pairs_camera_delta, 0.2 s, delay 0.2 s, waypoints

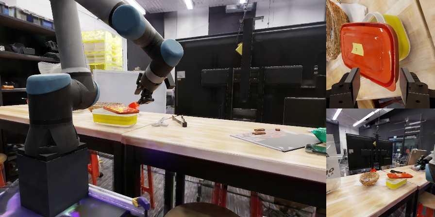R -102 -50 832, -46 46 76, 30 88 -36, 40. Camera 211, 1 -99 -12

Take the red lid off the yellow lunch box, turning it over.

position x=-19 y=+60 z=+29 rotation rx=+22.5 ry=-4.8 rz=+15.2 grip=-1
